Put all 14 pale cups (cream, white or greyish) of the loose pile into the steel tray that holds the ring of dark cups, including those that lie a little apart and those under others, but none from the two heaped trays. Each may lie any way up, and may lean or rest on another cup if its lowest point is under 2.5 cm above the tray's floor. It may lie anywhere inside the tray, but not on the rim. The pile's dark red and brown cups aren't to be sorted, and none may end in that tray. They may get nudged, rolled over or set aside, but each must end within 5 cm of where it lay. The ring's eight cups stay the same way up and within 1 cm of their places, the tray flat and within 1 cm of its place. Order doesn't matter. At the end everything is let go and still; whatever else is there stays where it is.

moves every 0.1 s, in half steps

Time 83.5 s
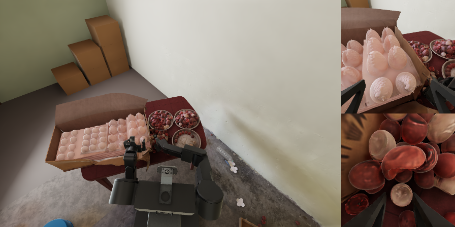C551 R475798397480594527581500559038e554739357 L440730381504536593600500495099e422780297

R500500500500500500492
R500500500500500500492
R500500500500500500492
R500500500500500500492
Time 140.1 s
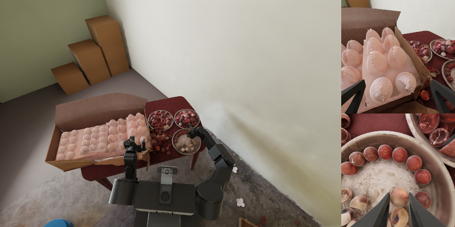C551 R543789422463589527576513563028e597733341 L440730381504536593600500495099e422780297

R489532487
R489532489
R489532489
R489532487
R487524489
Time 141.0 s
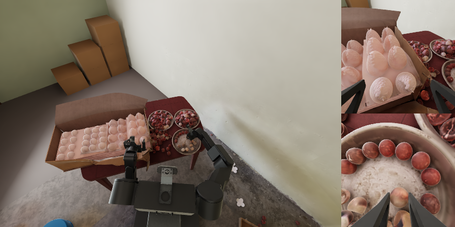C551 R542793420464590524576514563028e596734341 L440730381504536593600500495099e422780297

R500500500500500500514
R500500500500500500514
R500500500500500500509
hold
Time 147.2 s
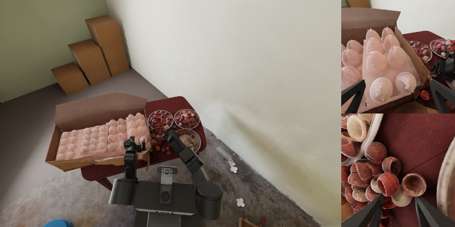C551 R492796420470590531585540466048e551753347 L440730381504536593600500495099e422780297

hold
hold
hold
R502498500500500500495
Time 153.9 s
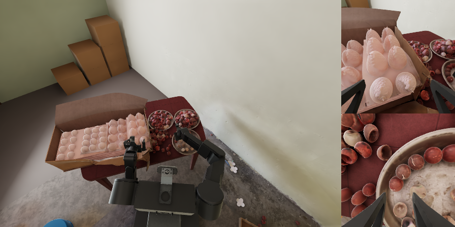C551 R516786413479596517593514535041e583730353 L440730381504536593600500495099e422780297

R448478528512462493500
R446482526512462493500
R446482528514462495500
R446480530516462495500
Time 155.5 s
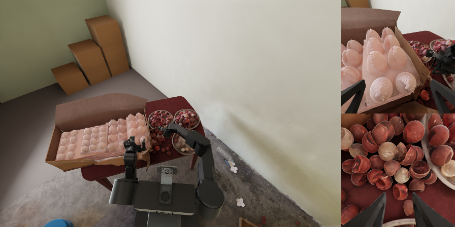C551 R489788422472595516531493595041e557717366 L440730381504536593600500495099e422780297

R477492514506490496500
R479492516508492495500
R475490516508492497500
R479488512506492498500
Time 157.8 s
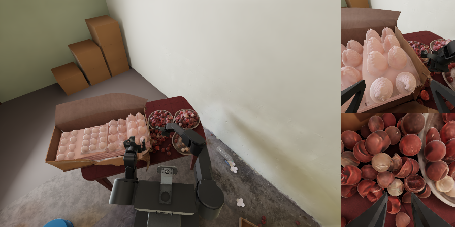C551 R485791427473594520524487596036e548715367 L440730381504536593600500495099e422780297

R501536488
R501536488
R499532488
R499530488
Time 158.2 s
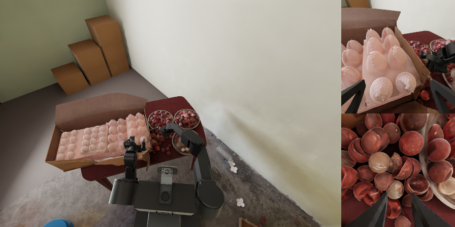C551 R485793427473594519525487596036e546716367 L440730381504536593600500495099e422780297

R499530488
R501530488
R499530488
R499532488
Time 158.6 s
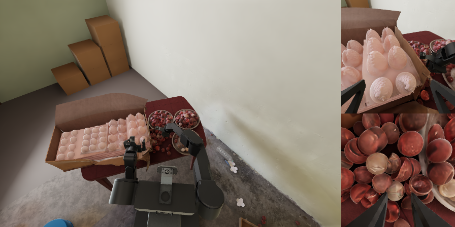C551 R485794428473594519524487596036e545716367 L440730381504536593600500495099e422780297

R501530486
R501526486
R501526486
R501526486
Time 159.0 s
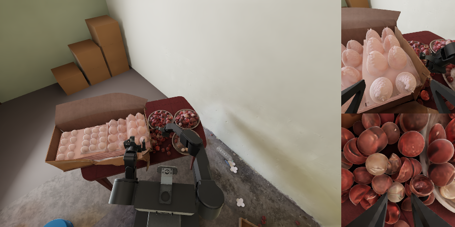C551 R485795428473594519524487596036e544716367 L440730381504536593600500495099e422780297

R500500500500500500500
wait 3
R504498496
R505496492
R507498487
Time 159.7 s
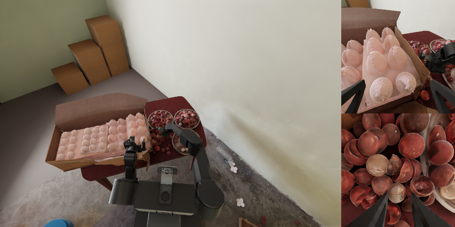C551 R484794428473594520524487596036e544716367 L440730381504536593600500495099e422780297

R511502485
R513510489
R510516493
R506520494
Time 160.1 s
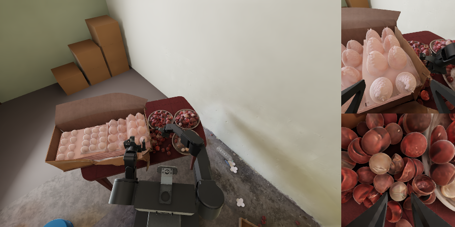C551 R484794427473594520523486596036e546716367 L440730381504536593600500495099e422780297

R506522496
R508524497
R500524496
R493518490
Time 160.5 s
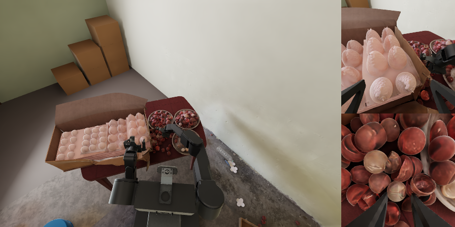C551 R485796428473594521524486596036e545717367 L440730381504536593600500495099e422780297

R497516490
R499514490
R499514490
R499514490
R499514490
R499514490
R499514490
R499514490498500500495
R501514490498500500495
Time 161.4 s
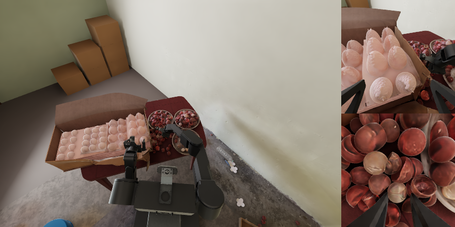C551 R485796428472594520524486596033e544717367 L440730381504536593600500495099e422780297

R499514490496500500492
R500508494498500500492
R504502500500500498492
R504502500500500500492
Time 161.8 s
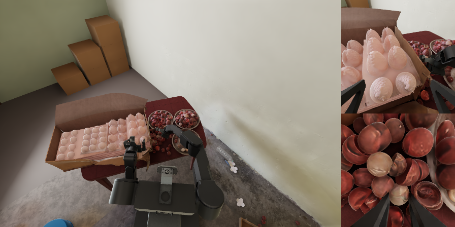C551 R484797427472594520524487596029e544718367 L440730381504536593600500495099e422780297

R504502500500500500495
R504502500500500498506
R504488506
R505474512
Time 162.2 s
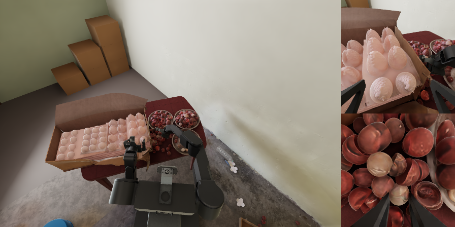C551 R484797426473594519524487596029e544718367 L440730381504536593600500495099e422780297

R513436517
R520400525504502502500
R510408529511500507500
R506432532511500507500
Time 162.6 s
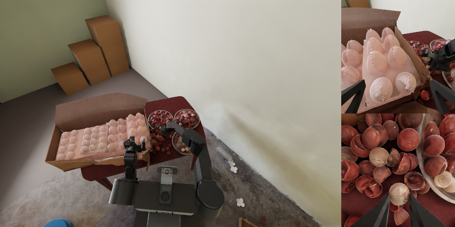C551 R487790427475595518525488596029e549715367 L440730381504536593600500495099e422780297

R501464516504498504500
R499472512
R499474514
R499474512
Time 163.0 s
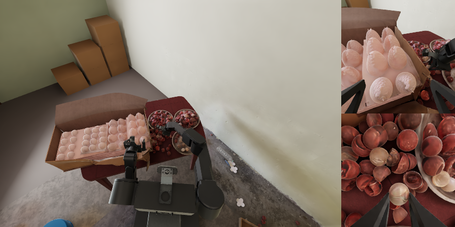C551 R487789427474595518524488596029e549714368 L440730381504536593600500495099e422780297

R501474514
R501478512
R505486508
R504496502
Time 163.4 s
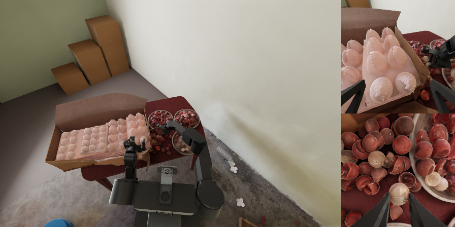C551 R487785429473594520524486596029e550712368 L440730381504536593600500495099e422780297

hold
hold
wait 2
R530494496500500498500
R560490492500502496500
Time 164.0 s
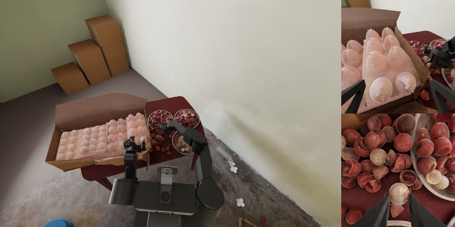C551 R490785428473594520524487596029e553712368 L440730381504536593600500495099e422780297

R568488495
R568492493500500496500
R557492486498498496500
R551492488
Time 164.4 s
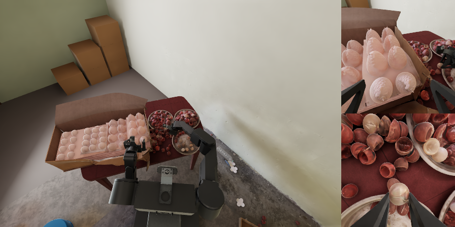C551 R502784426476595519525487596029e564712366 L440730381504536593600500495099e422780297

R562496494500500496500
R568496491500500494500
R562496492e549506482
R564496491500500496500e549506480
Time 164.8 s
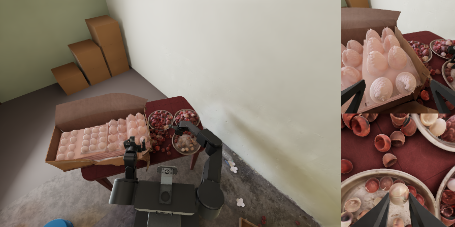C551 R517782425479596519525487596029e575711363 L440730381504536593600500495099e422780297

R563504487500502496500
R561516482498500494500
R553532482496500494500
R541542485496500494500
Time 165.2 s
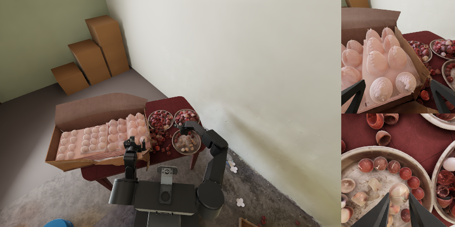C551 R527782424480596519525486596029e583710360 L440730381504536593600500495099e422780297

R533548484496500496500
R535550483496502496500
R531542486496502494500
R521540488496502494500
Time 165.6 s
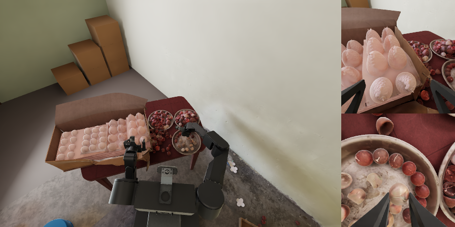C551 R530785423481596518524487596029e584712359 L440730381504536593600500495099e422780297

R512538493
R511542491
R507544491
R503542492
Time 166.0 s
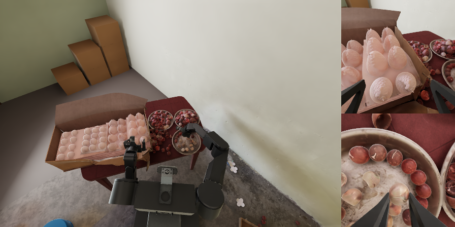C551 R533788423481596519525486596029e584713358 L440730381504536593600500495099e422780297

R503542492
R497536490
R493532488
R489526489
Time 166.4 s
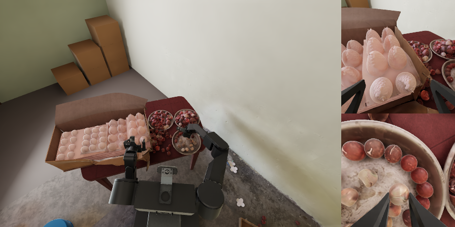C551 R534790423482597519526486596029e584714358 L440730381504536593600500495099e422780297

R489524491
R489524491
R489524491
R491520491
R498510496
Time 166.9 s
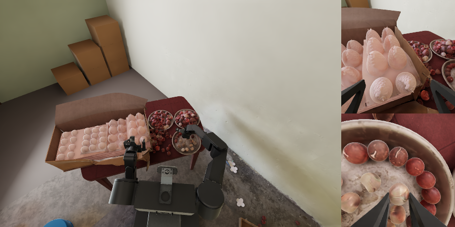C551 R533793422483597517525488596029e583715359 L440730381504536593600500495099e422780297

hold
hold
hold
hold
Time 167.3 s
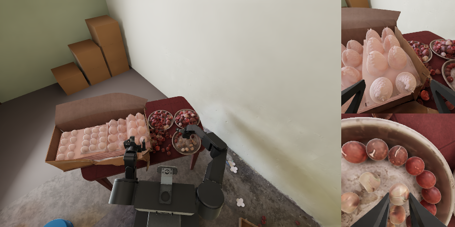C551 R533794422483597517525488596029e583715359 L440730381504536593600500495099e422780297

hold
hold
hold
R500500500500500500514
R500500500500500500514
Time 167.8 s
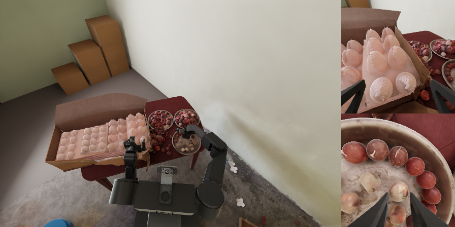C551 R533794422483597517525488596037e583715359 L440730381504536593600500495099e422780297

R500500500500500500509
hold
hold
hold
R502464504
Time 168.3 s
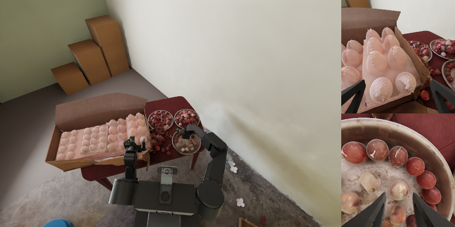C551 R533794422484597516525488596041e583715359 L440730381504536593600500495099e422780297

R505428510
R472428508505492510500
R446438506509484517500
R435466489503480518500
